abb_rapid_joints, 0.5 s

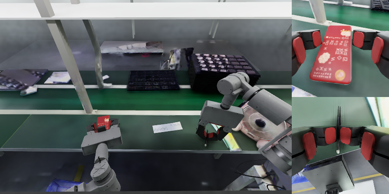R joints 157 -81 34 49 53 -95 -129, 598 -381 749, 0 0 -100, -36 -93 0, 2. L joints -84 -102 149 -87 69 79 -79, 677 270 806, 83 25 -50, 27 -96 -4, 60. Torso joints 582. Base. Camera 133 0 1529, 74 0 -68, 0 -100 -1
T_ROB_R: MoveAbsJ [156.7,-80.5,34.2,48.6,53.0,-94.7,-129.2], vmax, fine, tool0;
T_ROB_R: g_MoveTo 2.2;
T_ROB_L: MoveAbsJ [-84.0,-101.7,148.6,-86.8,69.4,79.2,-79.3], vmax, fine, tool0;
T_ROB_L: g_MoveTo 60.2;
Set_torso [582.1];
Set_base [0.0,0.0,0.0];

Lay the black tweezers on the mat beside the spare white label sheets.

T_ROB_R: MoveAbsJ [155.8,-81.7,36.7,47.7,50.1,-94.7,-130.1], vmax, fine, tool0;
T_ROB_R: g_MoveTo 0.0;
T_ROB_L: g_MoveTo 49.6;
